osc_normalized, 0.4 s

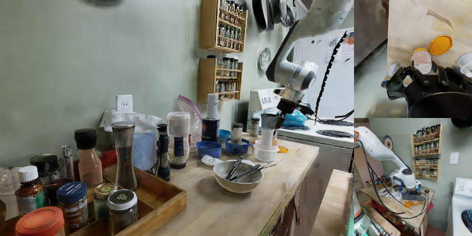R 404 -275 67, 34 12 -93, -35 94 -1, 54. Camera 94 733 317, 68 -71 -19, -72 -69 1

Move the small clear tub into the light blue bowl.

[0.137, 0.064, 0.211, 0.000, -0.001, 0.004, 0.65]
